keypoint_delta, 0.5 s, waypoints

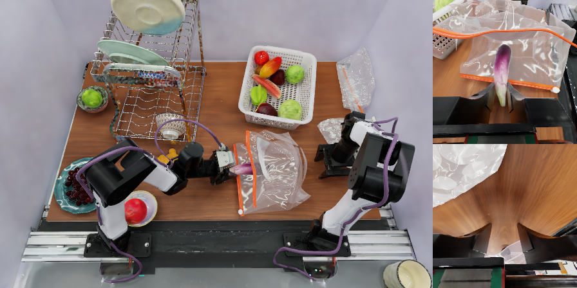R 377 938 432, 1 100 -3, 4 -3 -100, 64. L 65 909 407, 92 32 21, 21 4 -98, 26. Camera 954, 1 87 49, 100 -1 0

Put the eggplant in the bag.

R502497501506499499505501508 L500500500495499525505501475
